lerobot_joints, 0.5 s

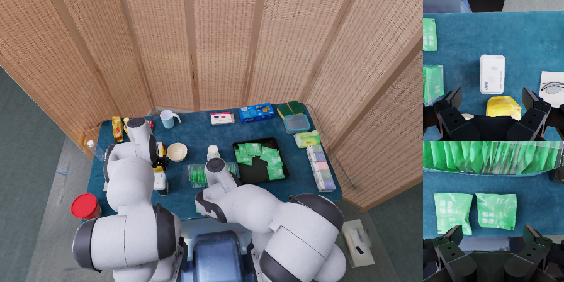R joints -1 -20 54 -165 25 148 -23, 241 -12 119, 1 -6 -100, 12 -99 6, 85. L joints 25 -27 -18 -159 -8 125 145, 326 301 212, -12 0 -99, -10 100 1, 85. Camera -152 1 1215, 54 3 -84, 2 -100 -2
{"right_j1.pos": -0.8, "right_j2.pos": -19.5, "right_j3.pos": 53.7, "right_j4.pos": -164.5, "right_j5.pos": 25.0, "right_j6.pos": 147.9, "right_j7.pos": -22.5, "right_grip.pos": 100, "left_j1.pos": 25.4, "left_j2.pos": -27.4, "left_j3.pos": -17.6, "left_j4.pos": -158.6, "left_j5.pos": -8.3, "left_j6.pos": 124.9, "left_j7.pos": 144.7, "left_grip.pos": 100}

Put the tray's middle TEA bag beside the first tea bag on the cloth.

{"right_j1.pos": -0.9, "right_j2.pos": -19.3, "right_j3.pos": 52.2, "right_j4.pos": -164.9, "right_j5.pos": 24.9, "right_j6.pos": 147.9, "right_j7.pos": -24.6, "right_grip.pos": 100, "left_j1.pos": 25.4, "left_j2.pos": -27.4, "left_j3.pos": -17.6, "left_j4.pos": -158.6, "left_j5.pos": -8.3, "left_j6.pos": 124.9, "left_j7.pos": 144.7, "left_grip.pos": 100}
